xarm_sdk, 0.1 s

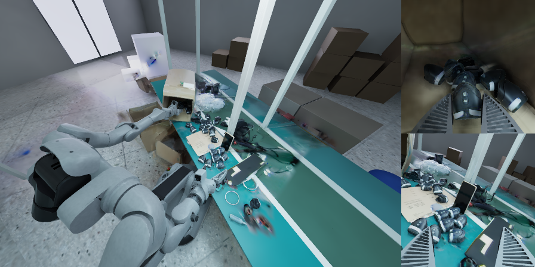R 356 -255 186, 92 1 -40, 14 -94 31, 119. L 845 371 62, 82 26 -50, 22 -96 -15, 53. Camera -2 -358 871, 59 33 -73, 50 -87 1
right.set_servo_cartesian([355.9, -255.3, 185.5, 142.3, -60.0, 42.1])
right.set_gripper_position(841)
left.set_servo_cartesian([844.8, 371.1, 61.9, -163.9, -58.4, -1.1])
left.set_gripper_position(374)

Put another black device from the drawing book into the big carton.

left.set_servo_cartesian([850.6, 373.4, 63.9, -163.4, -58.5, -1.8])
left.set_gripper_position(349)
